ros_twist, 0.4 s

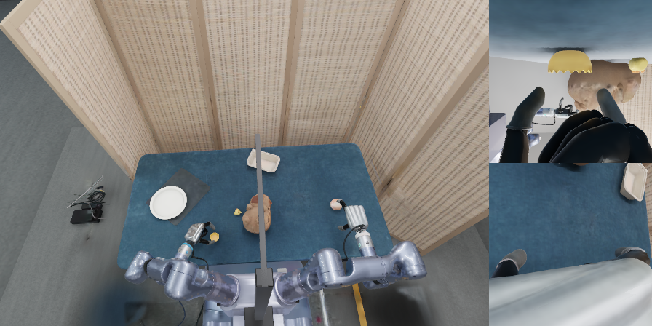R 305 -394 237, 42 49 -77, 89 -5 46, 102, tips -9 66 143, -14 158 146, -23 84 86, -35 87 69, -52 89 61. L 297 202 49, 1 -96 -28, 100 1 0, 57, tips 30 91 124, 48 138 139, 41 86 80, 48 89 59, 62 90 47. Camera -195 16 1427, 56 1 -83, -2 -100 -3

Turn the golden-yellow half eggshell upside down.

right_twist: {linear: {x: 0.000, y: 0.000, z: 0.000}, angular: {x: 0.00, y: 0.00, z: 0.00}}
right_gripper: {position: 0.102}
right_thumb: {thumb_x: 0.000, thumb_y: 0.000, thumb_z: 0.000}
right_index: {index_x: 0.000, index_y: 0.000, index_z: 0.000}
right_middle: {middle_x: 0.000, middle_y: 0.000, middle_z: 0.000}
right_ring: {ring_x: 0.000, ring_y: 0.000, ring_z: 0.000}
right_little: {little_x: 0.000, little_y: 0.000, little_z: 0.000}
left_twist: {linear: {x: 0.003, y: -0.004, z: -0.043}, angular: {x: 0.00, y: 0.00, z: 0.00}}
left_gripper: {position: 0.064}
left_thumb: {thumb_x: 0.000, thumb_y: 0.000, thumb_z: 0.000}
left_index: {index_x: 0.000, index_y: 0.000, index_z: 0.000}
left_middle: {middle_x: 0.000, middle_y: 0.000, middle_z: 0.000}
left_ring: {ring_x: 0.000, ring_y: 0.000, ring_z: 0.000}
left_little: {little_x: 0.000, little_y: 0.000, little_z: 0.000}
